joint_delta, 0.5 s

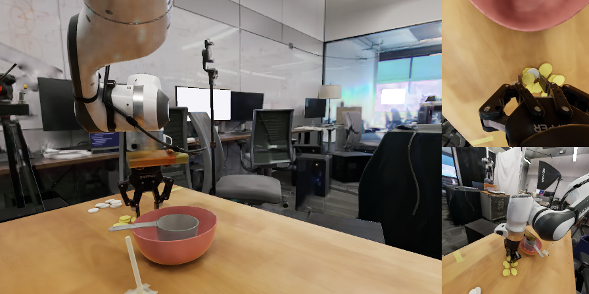R joints -31 64 60 -105 -67 123 -16, 570 235 24, -2 1 -100, -96 26 2, 40. Camera 260 -366 285, 69 71 -14, 72 -69 -2

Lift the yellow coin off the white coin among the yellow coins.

R506498493502491502507499
